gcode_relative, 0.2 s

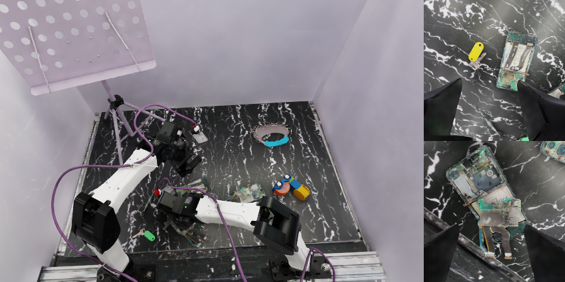R 162 101 53, 22 31 -93, 68 -73 -8, 86. L 364 86 151, 33 -42 -85, -84 -53 -6, 77. Camera -93 -18 974, 56 0 -83, -4 -100 -3

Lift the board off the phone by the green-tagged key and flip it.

T1 G91 G1 X-0.2 Y0.2 Z-0.5 A0.0 B0.0 C0.0 S85.6
T2 G91 G1 X0.0 Y0.0 Z0.0 A0.0 B0.0 C0.0 S76.6
